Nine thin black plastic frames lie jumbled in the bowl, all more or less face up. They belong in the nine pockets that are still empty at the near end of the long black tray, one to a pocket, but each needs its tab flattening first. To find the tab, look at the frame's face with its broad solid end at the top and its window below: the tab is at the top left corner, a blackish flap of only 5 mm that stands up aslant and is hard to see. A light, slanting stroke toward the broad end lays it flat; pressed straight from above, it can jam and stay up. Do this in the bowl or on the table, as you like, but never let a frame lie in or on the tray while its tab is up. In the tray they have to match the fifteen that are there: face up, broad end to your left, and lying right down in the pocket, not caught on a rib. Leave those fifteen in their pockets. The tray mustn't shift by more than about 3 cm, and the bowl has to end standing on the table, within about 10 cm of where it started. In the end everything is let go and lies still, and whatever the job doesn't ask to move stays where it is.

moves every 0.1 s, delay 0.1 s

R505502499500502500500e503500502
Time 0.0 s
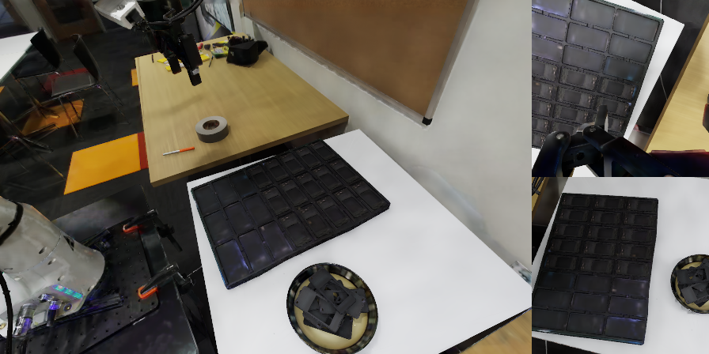C546 R448565395501600503433498575087e363476311

R521509495500509500500e510499509
R544520489499517499500e522498518
R564532480499524499500e536498526
R576541471499530498500e546501528
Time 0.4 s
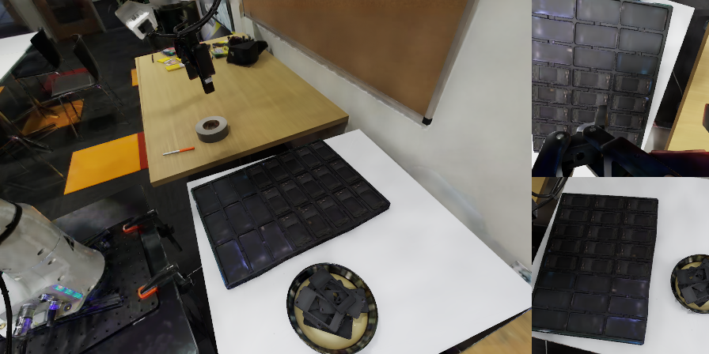C546 R464572390502600502453499588087e372477316

R583549457499535498500e554506525
R586558444498538498500e562511521
R584566432498540498500e568518514
R577571421498540497500e569524505
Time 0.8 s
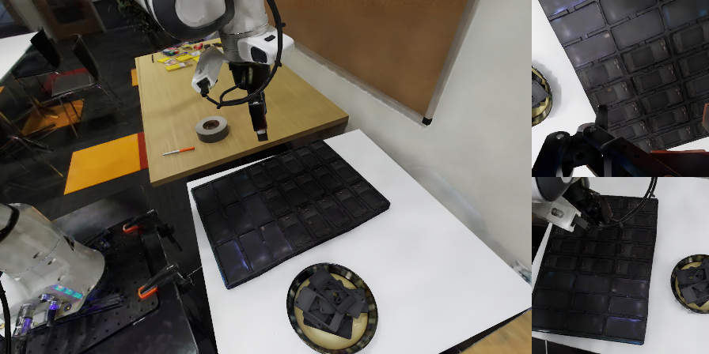C546 R498596366505600498508502600087e395481323

R564574412499540497500e567529493
R551575410499537497500e562533486
R536570417499533497500e553534482
R524562423499529497500e543533479
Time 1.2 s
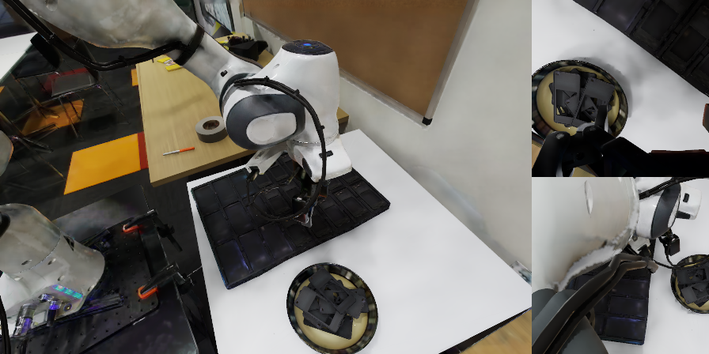C546 R520628328506600494561501579087e420493320

R514553434499524498500e533529479
R507539453500517498500e523523483
R504522475500510499500e512513490
R501506492500504499500e503504497
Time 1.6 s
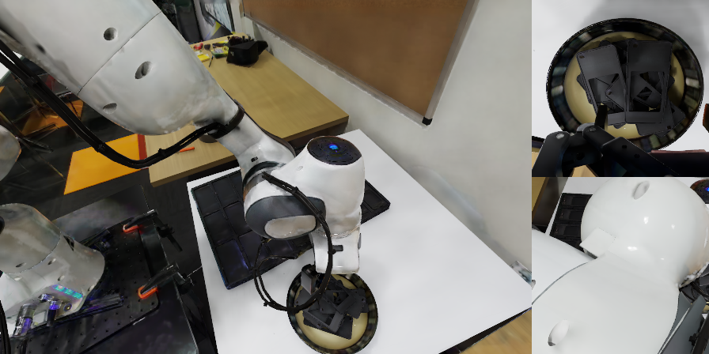C546 R523645308506599492579500561087e431503313

R501498501
R501498502
hold
hold
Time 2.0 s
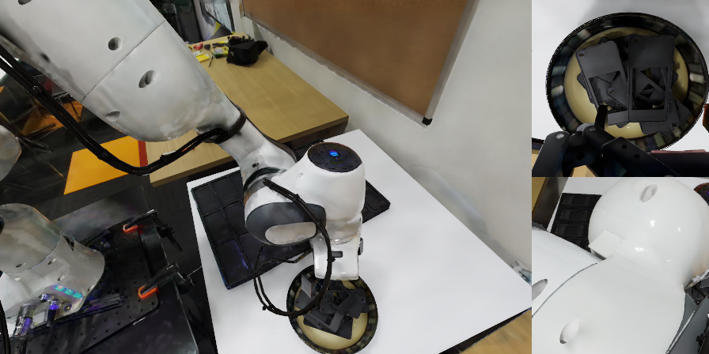C546 R524646307506599492580500559087e432504313

hold
R499512504499500501476
R499525509499500501476
R501532509499501501478
R504527503499501500488
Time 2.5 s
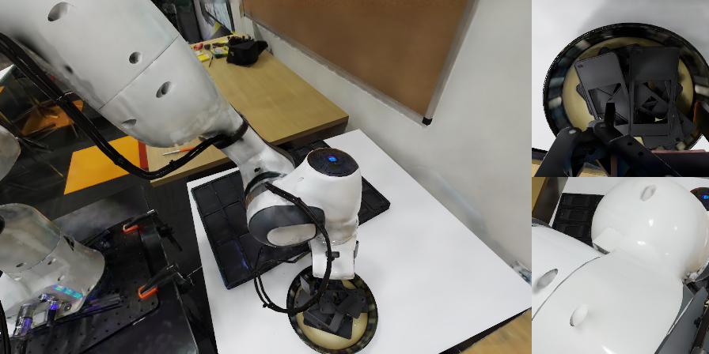C546 R523654310505599491581501559065e435507314

R504516498
R503511499
R502507500
R502505499
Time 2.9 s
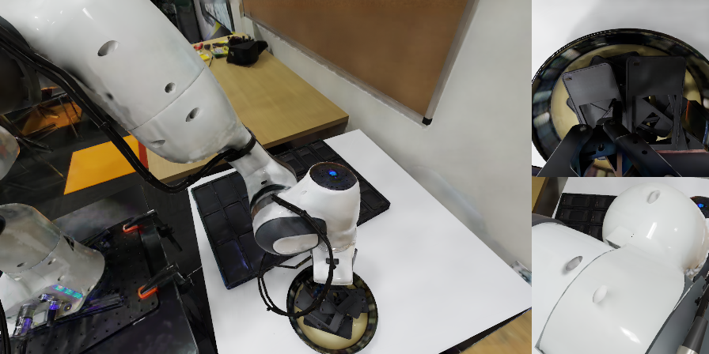C546 R523659309504599490581502559063e438512315

R502501499500500500472
R501501500500500500472
R501501500500500500474
R501501500500500500483
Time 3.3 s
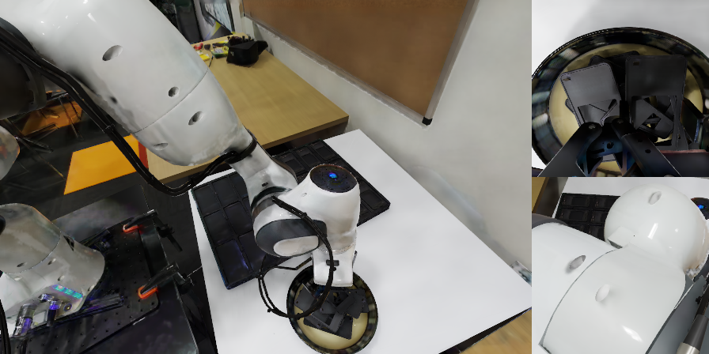C546 R523660309505599490581502559051e439512315

R501501500500500500484
R501501500500500500484
R500496501
R500492501
R499481502506500503490
R498472502511500506490
